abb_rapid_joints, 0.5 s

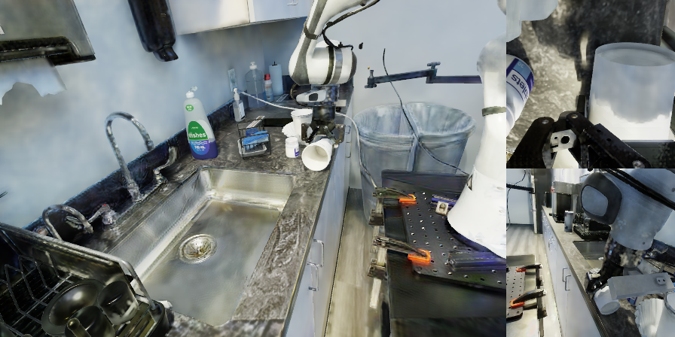R joints 11 19 -46 -137 41 135 -151, 387 -233 29, 3 27 -96, -99 12 0, 75. Camera 277 564 431, 37 -80 -48, -93 -35 -14
MoveAbsJ [11.1,19.4,-45.9,-137.0,40.6,135.4,-151.1], vmax, fine, tool0;
g_MoveTo 75.0;

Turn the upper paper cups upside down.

MoveAbsJ [10.5,17.5,-45.7,-137.3,38.5,135.2,-149.6], vmax, fine, tool0;
g_MoveTo 74.5;
